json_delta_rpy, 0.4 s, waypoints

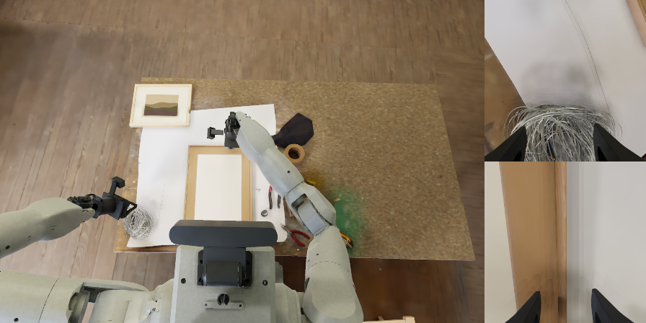R 627 36 40, 1 16 -99, 100 2 1, 36. L 337 401 97, 29 -42 -86, -42 -86 28, 49. Camera 75 -28 1284, 35 1 -94, 4 -100 0

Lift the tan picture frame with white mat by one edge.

{"right": {"position": {"x": -0.8, "y": 5.0, "z": -16.1}, "rotation": {"roll": 0.5, "pitch": -0.2, "yaw": 0.4}}, "left": {"position": {"x": 22.9, "y": -19.1, "z": 0.4}, "rotation": {"roll": -9.0, "pitch": 2.8, "yaw": -2.8}, "grip": 0.60}}
